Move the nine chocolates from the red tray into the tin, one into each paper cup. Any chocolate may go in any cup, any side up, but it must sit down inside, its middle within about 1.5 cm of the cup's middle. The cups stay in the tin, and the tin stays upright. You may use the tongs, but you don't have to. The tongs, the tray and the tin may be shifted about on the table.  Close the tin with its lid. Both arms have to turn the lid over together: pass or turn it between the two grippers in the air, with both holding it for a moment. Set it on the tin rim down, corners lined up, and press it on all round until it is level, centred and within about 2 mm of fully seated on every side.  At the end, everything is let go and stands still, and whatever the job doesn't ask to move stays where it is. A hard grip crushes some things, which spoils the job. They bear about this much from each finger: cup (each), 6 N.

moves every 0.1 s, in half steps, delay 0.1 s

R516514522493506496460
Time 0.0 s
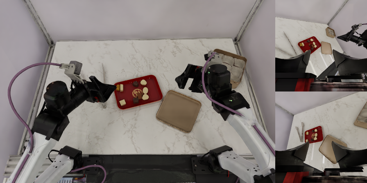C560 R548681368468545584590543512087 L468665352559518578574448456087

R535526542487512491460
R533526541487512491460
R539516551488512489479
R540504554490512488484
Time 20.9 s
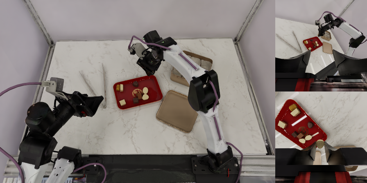C560 R515716402462590523547498588030 L458662338551513585577450461087

R574436504504492497490
R583430504504490497490
R568434503504492500490
R581442508507494499490
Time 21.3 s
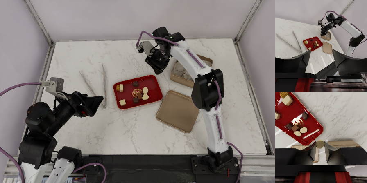C560 R525714403464591520546499589030 L458662338551513585577450461087

R584450507507492499490
R591454506507492499490
R569460501506492501490
R575472502506492501490
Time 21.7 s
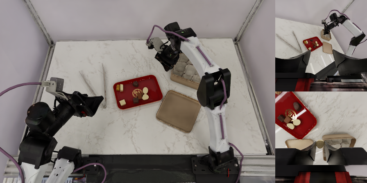C560 R537711406466592521547497588030 L458662338551513585577450461087

R578482501508492502490
R588490500508490502490
R566484502510492503490
R571480516516492504490
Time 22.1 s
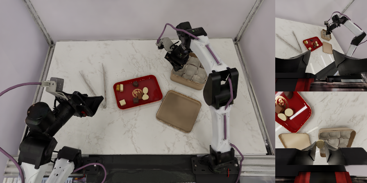C560 R549713405467593518546499589030 L458662338551513585577450461087

R571480520518492505490
R580484518518490505490
R562482516516490504490
R570482517516492504490
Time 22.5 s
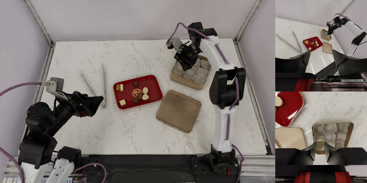C560 R561714407466592521546497589030 L458662338551513585577450461087

R570484517516490504490
R572488517516490504490
R555486510514492503490
R554488509513492502490
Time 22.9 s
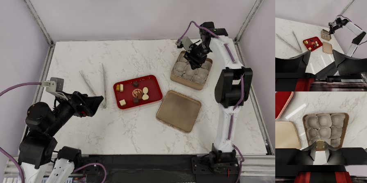C560 R571715410466591524546494589030 L458662338551513585577450461087

R543488508512492504490
R538488510512490504490
R534490508512492504490
R532490507510494503490
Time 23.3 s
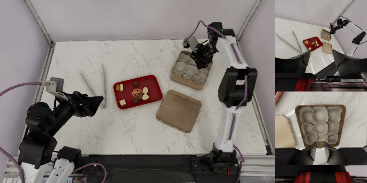C560 R577715411465590525544492589030 L458662338551513585577450461087

R526492506510494503490
R521494506508494502490
R519494507507494504490
R521496506507494504490
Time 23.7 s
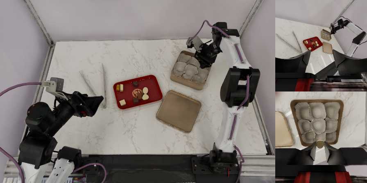C560 R580715411465590526544491589030 L458662338551513585577450461087

R523496507507496504490
R521498506505496503490
R514498507505496503490
R508498506505496503490
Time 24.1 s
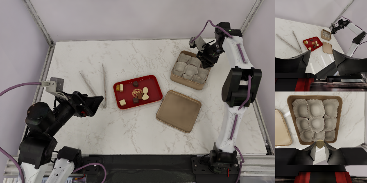C560 R583715411465590527544490589030 L458662338551513585577450461087

R504498506505496503490
R504498506505496503490
R504498506505496503490
R504498506505496503490
R504498504505496503490
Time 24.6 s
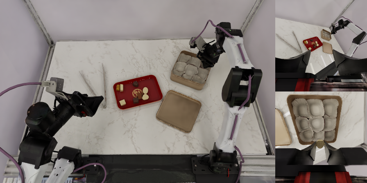C560 R583715412465589527543490590030 L458662338551513585577450461087

R505500503
hold
hold
R496502494
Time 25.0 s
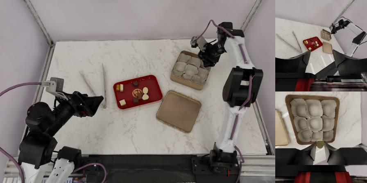C560 R584715413463589529542488590030 L458662338551513585577450461087

R497498496
R497496496
R498494499
R498492499
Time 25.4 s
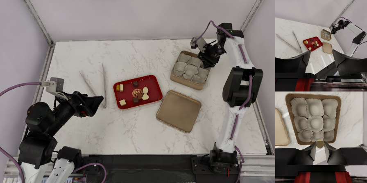C560 R584716412463589528542489590030 L458662338551513585577450461087

R500492500
R500492500
R500492500
R500494500
R500494500
R500494500
R500494500
R500494500
R503494499
R502494501
R500494500
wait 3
R499528497491500500490
R494558495484500501490
R495578493479500501490
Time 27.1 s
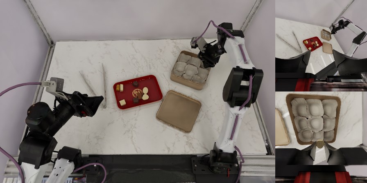C560 R584715412463589528542489590030 L458662338551513585577450461087

R496600491475500501490
R495610488472500502490
R494608486472500502490
R495588488477500502490
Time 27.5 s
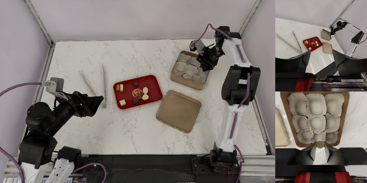C560 R584725411463590521542497591030 L458662338551513585577450461087

R495572488482500500490
R496554491487500500490
R495544493488500501490
R495542493489500499514
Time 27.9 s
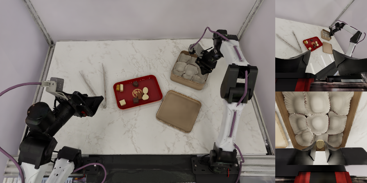C560 R584728411462591518542500591030 L458662338551513585577450461087

R495542493489500499506
R495542493489500499500
R495542493489500499500
R496538494491500500500
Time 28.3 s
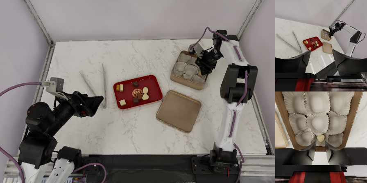C560 R584730410462591516542501591036 L458662338551513585577450461087

R496528496494500499500
R496512498
R497468505507500499500
R499432511516500499500
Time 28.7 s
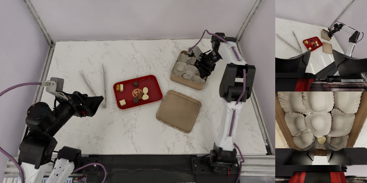C560 R583734409462592513542504590036 L458662338551513585577450461087

R500386513528500498500
R499340515539502498500
R498348513538502497513
R471374503530506499513
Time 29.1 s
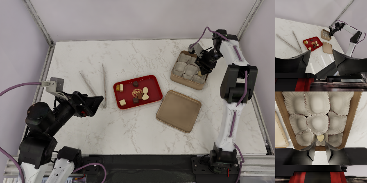C560 R583720411463590524543494590038 L458662338551513585577450461087

R443422493519512503510
R421458487509516505500
R409474485504520504500
R411466491508524506500
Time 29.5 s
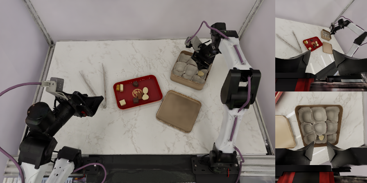C560 R572714409464589528546491588048 L458662338551513585577450461087

R415462495511528505500
R440462499511524505500
R441464501511526505500
R437468500510526507500
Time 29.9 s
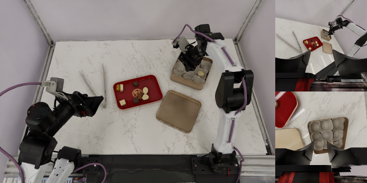C560 R559713408465588531554492584048 L458662338551513585577450461087

R426470496508528506500
R437468497508522506500
R434466498510524507500
R436466499510526507500
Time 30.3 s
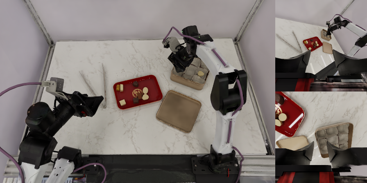C560 R547713405467589532561494579048 L458662338551513585577450461087

R427466499510528507500
R437468500510522507500
R432474501512524508500
R434480507512526508500
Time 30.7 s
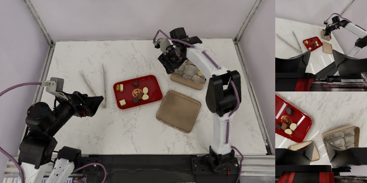C560 R535713402468588534568496574048 L458662338551513585577450461087

R425488507512530508500
R437490509510524507500
R435502509509524509500
R435516514507526508500
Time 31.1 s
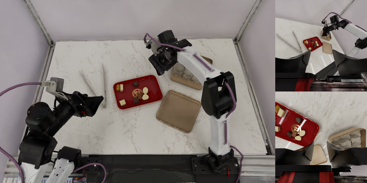C560 R524713400469587538574497567048 L458662338551513585577450461087

R426524514507528508500
R435516514508524506500
R429512516509524509500
R429504520511526510500
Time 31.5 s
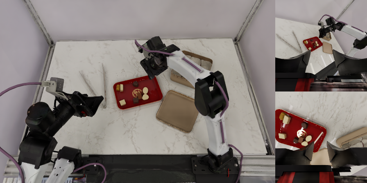C560 R514720397473589537580499560048 L458662338551513585577450461087

R420506525512528511500
R435504521511524510500
R440510517509520509500
R450508519510520507500
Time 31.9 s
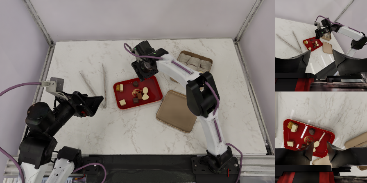C560 R503724396474588540585501553048 L458662338551513585577450461087

R452504525512520508500
R452502523512516508500
R465498520512512506500
R471494521512510506500
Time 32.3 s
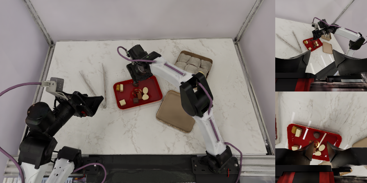C560 R497727396476588541588502548048 L458662338551513585577450461087

R477492524512510506500
R477494527512508506500
R478496525511506505500
R477496524512506504500
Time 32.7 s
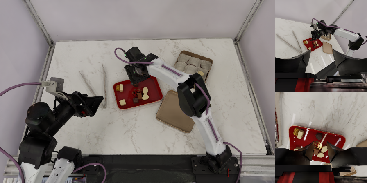C560 R495729396476588542589502545048 L458662338551513585577450461087

R478496522512506504500
R478492522512504504500
R484490523512504504500
R487486525511504505500
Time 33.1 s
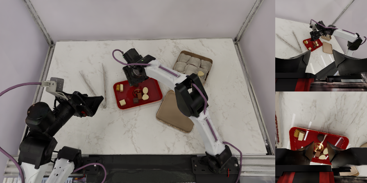C560 R493731395477588542589502545048 L458662338551513585577450461087

R492482525511504505500
R492482525512504504500
R492482525512502504500
R492482525512502504500
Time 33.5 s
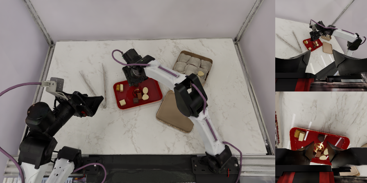C560 R492731396477587543590502544048 L458662338551513585577450461087

R494484521510502503500
R497490514507502504500
R500496509
hold
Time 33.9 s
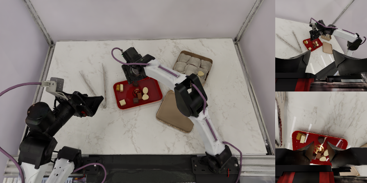C560 R491729399475585547590502544048 L458662338551513585577450461087

R504502500
R506504496
R506504496
R506504496
R506504496
R506504496
R506504496
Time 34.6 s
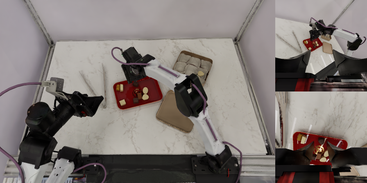C560 R491729399475584547590502544048 L458662338551513585577450461087

R505502498
hold
R501496498
R501496498
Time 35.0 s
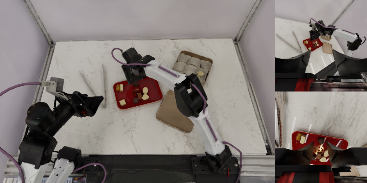C560 R491730398475585547590502544048 L458662338551513585577450461087

R501496498
R500494500
R497492501
R497492501
R499506502498500499500
R501516503497500496500
R501524503
R502528501496500496500
R504534502494500495500
R504540502494500495500
R503544499492500494500
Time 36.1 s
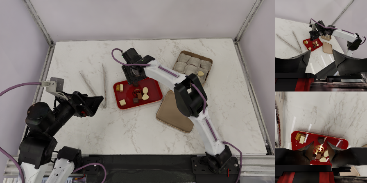C560 R492731398476586546590502544048 L458662338551513585577450461087

R503544499492500494500
R502538501494500495500
R502528501496500496500
R501520503
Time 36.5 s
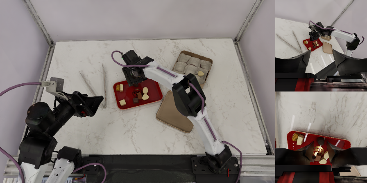C560 R492735397478587544590501544048 L458662338551513585577450461087

R501516503
R501516503
R501516503
R501516503
R501512503
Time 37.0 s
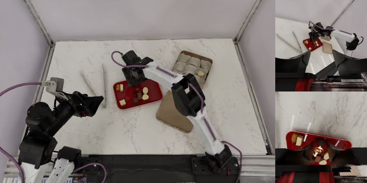C560 R492736398478587544590501544048 L458662338551513585577450461087

R502506501
hold
hold
hold
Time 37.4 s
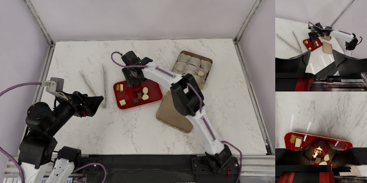C560 R492737398479588543590501544048 L458662338551513585577450461087

hold
hold
hold
R500498500500498500468
R500498500500498500468
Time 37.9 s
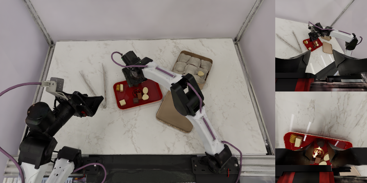C560 R492737398479588543590501543040 L458662338551513585577450461087

R500498500500498500477
R500498500500500500488
R498498499500500500488
R498498499500500500488
R496478503503500504490
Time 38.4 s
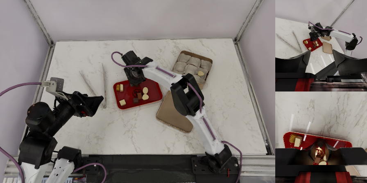C560 R492737398479588543590500544030 L458662338551513585577450461087

R496460504506500505490
R494418508514500512490
R493374510520500517490
R517342520523504521490
R518356518520504517490
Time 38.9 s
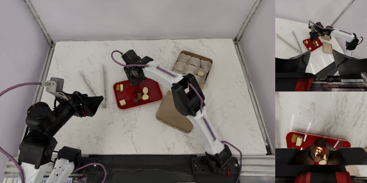C560 R492730399476585546590502544030 L458662338551513585577450461087

R544364524517510515490
R565414522508514506490
R581448521500516500490
R591458524498518499490
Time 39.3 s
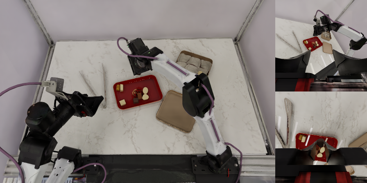C560 R499716404475581553592503538030 L458662338551513585577450461087

R573458515500514500490
R571452514500514500490
R570448513500514500490
R580448516500516500490
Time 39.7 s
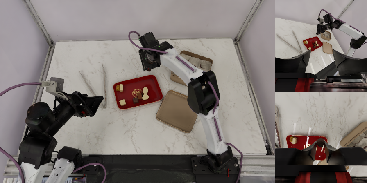C560 R512715409482584552596502529030 L458662338551513585577450461087

R563446514502512501490
R571446520504514502490
R572444521504514502490
R579444525504516500490
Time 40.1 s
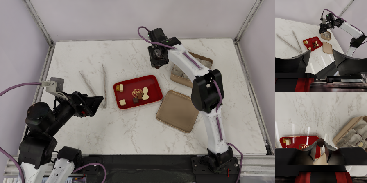C560 R523714412488585551598501521030 L458662338551513585577450461087

R563446518504512502490
R566458520505514503490
R569474519504514500490
R579484522504516500490
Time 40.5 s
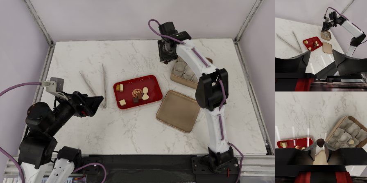C560 R534711417492585552599501513030 L458662338551513585577450461087

R563486516504512500490
R569492519505514503490
R570498522507514504490
R576504527508516502490
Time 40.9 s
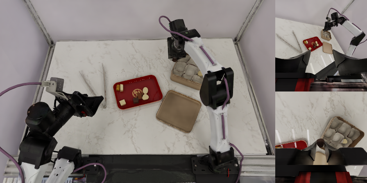C560 R546712420497585552600500504030 L458662338551513585577450461087

R557496524510512503490
R561492531512512504490
R562498533512512504490
R568506534512514504490
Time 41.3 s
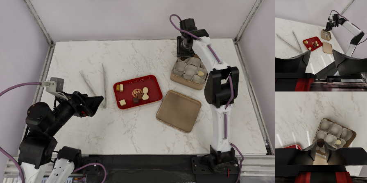C560 R557713425502584554600501496030 L458662338551513585577450461087

R551508528509510505490
R548514524507510504490
R536518523505508503490
R531522523505506503490
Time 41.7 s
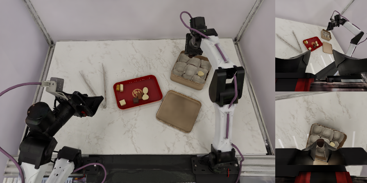C560 R568712428505582556599501488030 L458662338551513585577450461087

R527524523503506504490
R520522519
R518516518
R513504518507502504490
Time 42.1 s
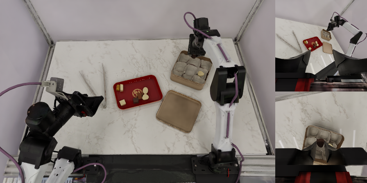C560 R571716429507583555599501486030 L458662338551513585577450461087

R510496521509502505490
R509494522510502503490
R511498523508502502490
R511498523508502502490
